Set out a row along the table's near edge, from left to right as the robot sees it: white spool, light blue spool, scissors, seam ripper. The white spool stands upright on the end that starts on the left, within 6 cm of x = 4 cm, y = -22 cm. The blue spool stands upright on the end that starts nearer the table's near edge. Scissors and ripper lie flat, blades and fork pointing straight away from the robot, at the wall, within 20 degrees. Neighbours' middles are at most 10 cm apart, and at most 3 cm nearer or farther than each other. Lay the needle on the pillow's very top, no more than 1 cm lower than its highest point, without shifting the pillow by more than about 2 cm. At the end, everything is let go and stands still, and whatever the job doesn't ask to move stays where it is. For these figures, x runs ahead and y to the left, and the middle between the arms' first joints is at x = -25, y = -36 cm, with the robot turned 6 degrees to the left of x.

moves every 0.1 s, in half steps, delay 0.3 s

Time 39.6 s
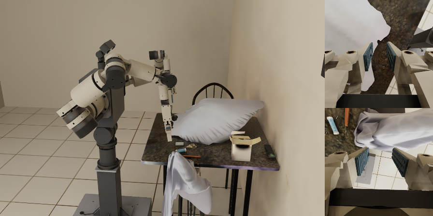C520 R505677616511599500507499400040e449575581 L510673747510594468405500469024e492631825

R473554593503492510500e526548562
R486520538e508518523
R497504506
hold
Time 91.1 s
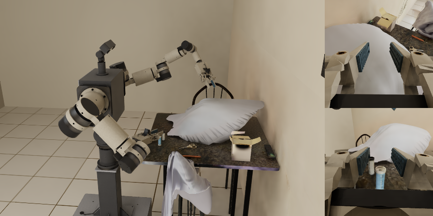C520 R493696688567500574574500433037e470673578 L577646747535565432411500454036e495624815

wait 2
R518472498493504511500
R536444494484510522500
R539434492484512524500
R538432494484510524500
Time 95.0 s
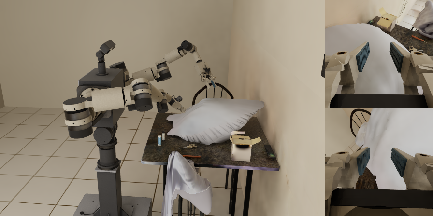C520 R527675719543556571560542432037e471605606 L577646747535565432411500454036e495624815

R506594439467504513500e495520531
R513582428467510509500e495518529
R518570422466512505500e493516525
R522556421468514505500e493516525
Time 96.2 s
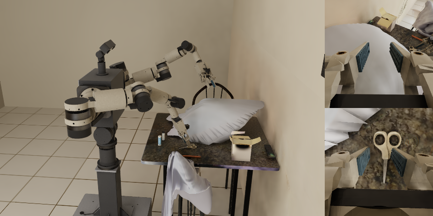C520 R534715681537591517537502407037e468615622 L577646747535565432411500454036e495624815

hold
hold
hold
R502502502500502500500
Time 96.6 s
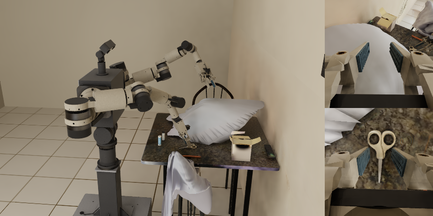C520 R535716679538591515536501407037e467615622 L577646747535565432411500454036e495624815

R504502502
R502502500500504500500
R502502500
R502504500
R500504500
R500504500
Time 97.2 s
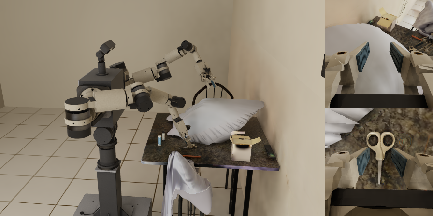C520 R536716679538591514534501406037e467616623 L577646747535565432411500454036e495624815

R500504500
R498504500
R500504500
R500506500
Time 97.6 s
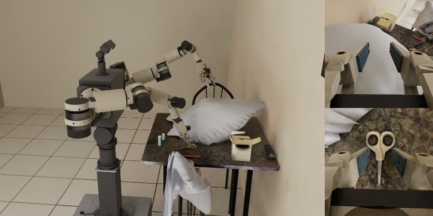C520 R536717679538591514534501406037e468616623 L577646747535565432411500454036e495624815

R500506500
hold
R498502500
hold
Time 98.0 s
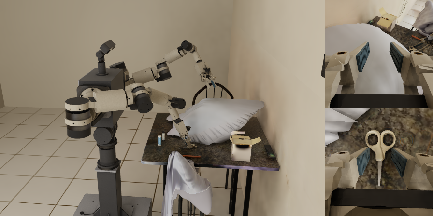C520 R536718679538591514534501406037e468617623 L577646747535565432411500454036e495624815

R500502500
Re507508493
Re507508493
R498502504
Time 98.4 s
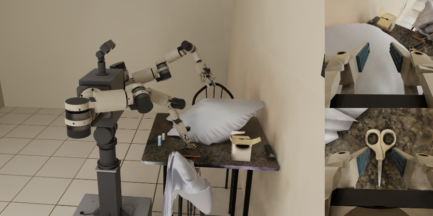C520 R536718679538591514534501406037e468617623 L577646747535565432411500454036e495624815

R500502502
R500502500
R500502500
R500502500
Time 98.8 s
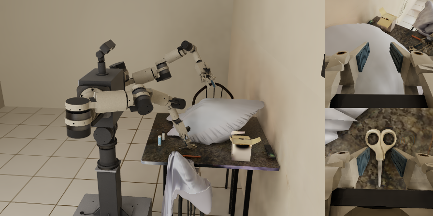C520 R536718679538591514534501406037e468618623 L577646747535565432411500454036e495624815

R500502500
R500504500
hold
R500500500
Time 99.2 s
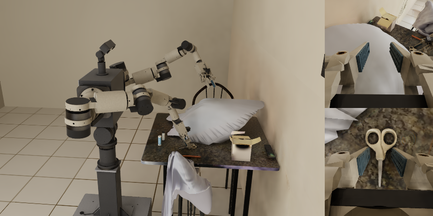C520 R536719679538591514534500406037e469618623 L577646747535565432411500454036e495624815

hold
R502494502
R502494502
R502500502
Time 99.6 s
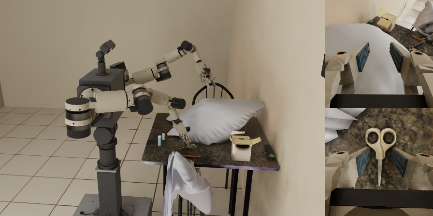C520 R535718679538591514534500406038e469618622 L577646747535565432411500454036e495624815

R500506502
R500504502500500500462
R500502500500500500462
R500502500500500500473
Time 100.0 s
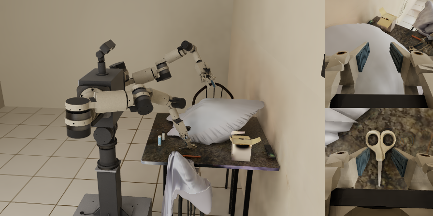C520 R536718679538591514534501406038e468618622 L577646747535565432411500454036e495624815

R500500500500500500483
R500500500500500500483
R498502500500500500483
R500490500
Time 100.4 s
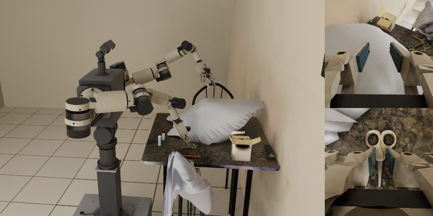C520 R536718679538591514534501406018e468618623 L577646747535565432411500454036e495624815

R500476500
R500446500
R500422500
R502416500
R502416500
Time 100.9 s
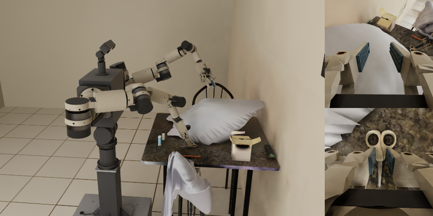C520 R535714679538591514534501406018e468615622 L577646747535565432411500454036e495624815

R502416502
R502414502
R502414500
R502416500
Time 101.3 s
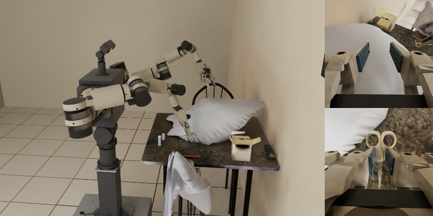C520 R535696679538591514534501406018e465606621 L577646747535565432411500454036e495624815

R502452502481456492490
R502488502464414486490
R500500502460404486490
R500500502460404486490
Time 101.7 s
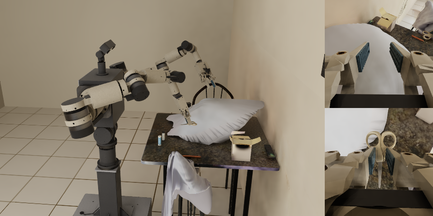C520 R536680679538591514541497409018e462600621 L577646747535565432411500454036e495624815

R500500502460406486490
R500500500460406486490
R500500500460406486490
R500500500460406486490
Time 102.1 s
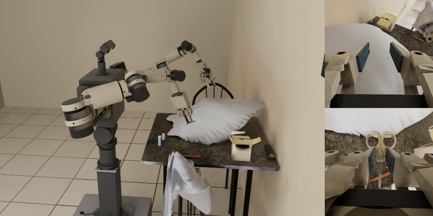C520 R536679679538591514588469464018e463600621 L577646747535565432411500454036e495624815

R500500502460404486490
R500500502460404486490
R500500500460406486490
R498500500460406486490
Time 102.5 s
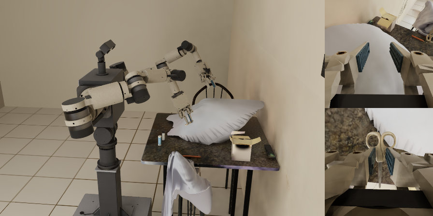C520 R536679679538591514581460543018e463601620 L577646747535565432411500454036e495624815

R498500502479448492490
R500500500498490498490
hold
hold
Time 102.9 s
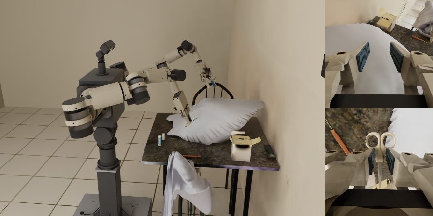C520 R536679680538591514530474592018e464601619 L577646747535565432411500454036e495624815

hold
R490512499498498504490e500506504
R457546494494494517490e504512504
R418584486489488529490e510522501
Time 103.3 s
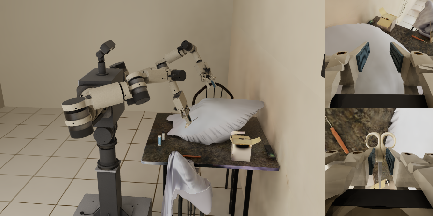C520 R536679679538591514528474593018e465601619 L577646747535565432411500454036e495624815

R385606478488482539490e514526497
R366612466489482547490e516528494
R359604458489484549490e516532494
R369584457491486545490e514532497
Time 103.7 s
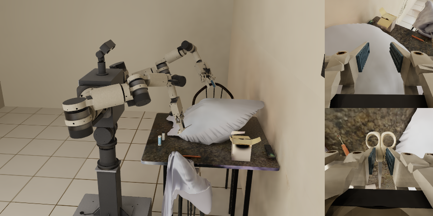C520 R522692678521597511525484596018e466604619 L577646747535565432411500454036e495624815

R394560465494490537490e510526497
R435534477496494523490e506516499
R477512490497498508490e502508500
hold
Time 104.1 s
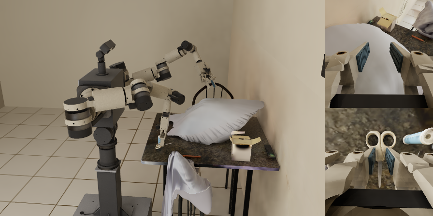C520 R493712670486599505516498599018e469610618 L577646747535565432411500454036e495624815

hold
hold
hold
R500506500
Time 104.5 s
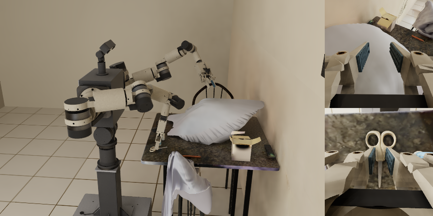C520 R488715668479598503515501599017e469612618 L577646747535565432411500454036e495624815

R500512500
R500514500
R500516500
R500510500500500500519
R500502500500500500520
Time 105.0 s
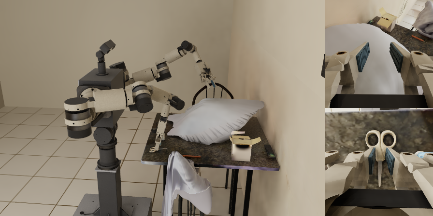C520 R488716668479598503515500599017e470613618 L577646747535565432411500454036e495624815

R500500500500500500517
hold
hold
hold
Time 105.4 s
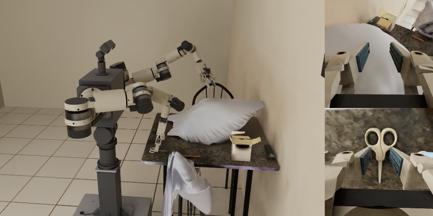C520 R488718668479598503515500599033e470614618 L577646747535565432411500454036e495624815

hold
R500480500
R500460500
R502432500
R502412500
R502448500
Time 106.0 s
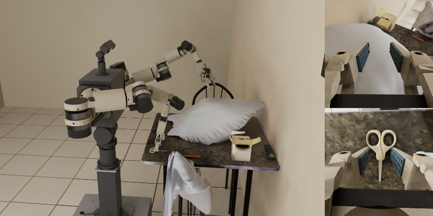C520 R488715668479598503515501599035e469612618 L577646747535565432411500454036e495624815

R502488502
hold
hold
hold
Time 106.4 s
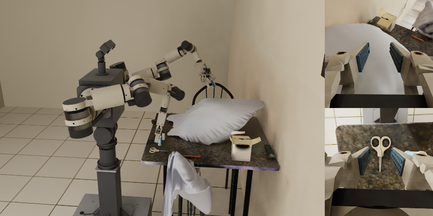C520 R488702668479598503515501599035e467605617 L577646747535565432411500454036e495624815

R525512491501500494500e504502496
R589540471500502476500e509512489
R655560444493502456500e517524486
R681558425491498449500e518530484
R661544427491496455500e516526482
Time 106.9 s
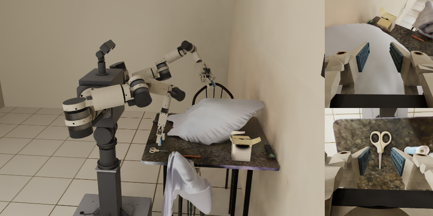C520 R494705666485599503515499599035e467606616 L577646747535565432411500454036e495624815

R603524449495496472500e511518489
R538508480497498490500e504508496
R507502493
R500500500
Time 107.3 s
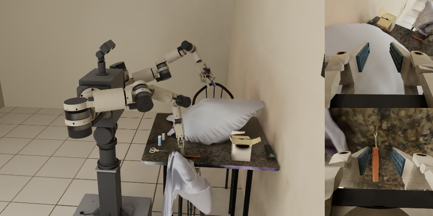C520 R528715652518598498513500599035e471611613 L577646747535565432411500454036e495624815

hold
hold
R498504498500502500500
R496510496500506500500
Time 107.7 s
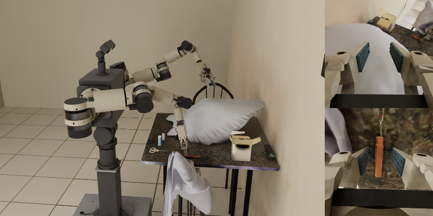C520 R531716651520598497513500599035e471612613 L577646747535565432411500454036e495624815

R498512496
R498510500
R500506500
hold
R500500500500500500465
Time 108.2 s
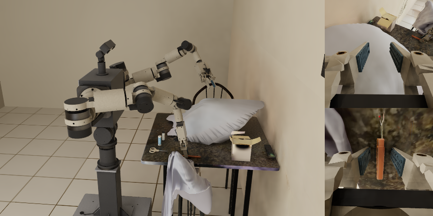C520 R530718650520598496516500599035e471613613 L577646747535565432411500454036e495624815

R500500500500500500465
R500500500500500500476
R500500500500500500487
R500500500500500500487
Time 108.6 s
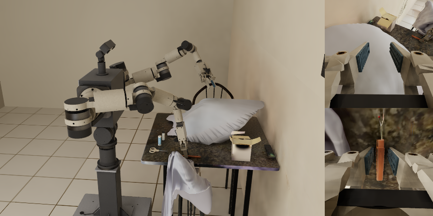C520 R530718650520598496516500599019e471613613 L577646747535565432411500454036e495624815

R500500500500500500487
R500488500
R500476500
R500452500
R500434500
R502428500
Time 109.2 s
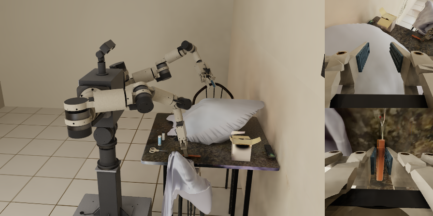C520 R530717650520598496516501599014e471611613 L577646747535565432411500454036e495624815

R502428502
R502428502
R502428500
R500460500510546497490
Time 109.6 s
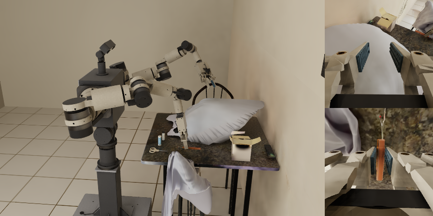C520 R530703650520598496516501599014e468605612 L577646747535565432411500454036e495624815

R500490502520592496490
R500498500522600498490
R502500500522600496490
R502500498522602496490
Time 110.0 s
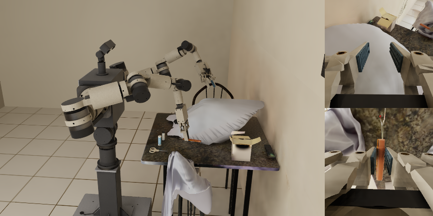C520 R530692650520598497540495591014e466600612 L577646747535565432411500454036e495624815

R500500498522602498490
R500500500520602498490
R500500500520602496490
R500500500522602496490e500498498
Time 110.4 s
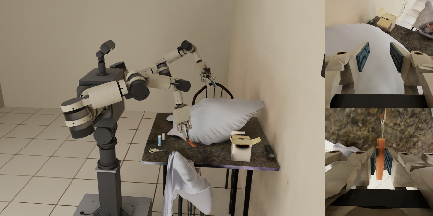C520 R530692650520598498593482533014e465599614 L577646747535565432411500454036e495624815

R500498498522600498490e502500498
R500500502522602498490
R502500500520602496490
R500500500520600496490
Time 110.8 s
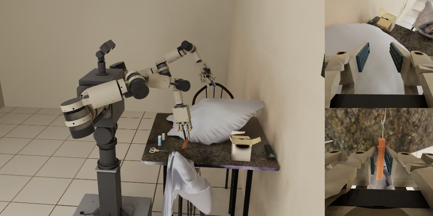C520 R530692650520598497586481454014e464599615 L577646747535565432411500454036e495624815

R500500498522602496490
R500500498512556499490
R500500500502510500490
hold
